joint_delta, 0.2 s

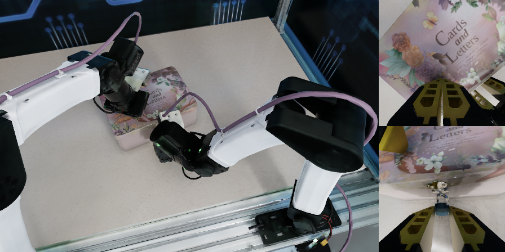R joints 53 100 38 16 25 36, 288 -28 33, 71 27 -65, 20 -96 -17, 23. L joints -37 113 91 -48 -1 -8, 361 34 98, 27 -17 -95, -50 -86 1, 0. Camera -103 -8 702, 53 -13 -84, -23 -97 0

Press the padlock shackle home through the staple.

R516531503540574419477 L499507504486493500500
